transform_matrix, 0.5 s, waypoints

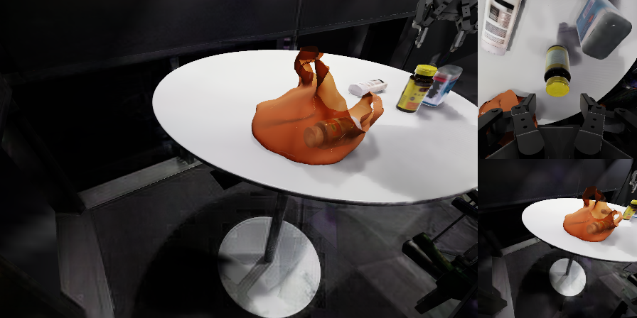R 519 -164 155, -27 48 -84, -88 -48 1, 56. Camera 264 528 261, 66 -42 -62, -52 -85 3
matrix: 0.398 -0.878 -0.266 0.519 -0.736 -0.479 0.478 -0.164 -0.547 0.005 -0.837 0.155; gripper: 0.056

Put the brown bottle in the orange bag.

matrix: 0.398 -0.879 -0.263 0.503 -0.736 -0.477 0.480 -0.133 -0.547 0.003 -0.837 0.107
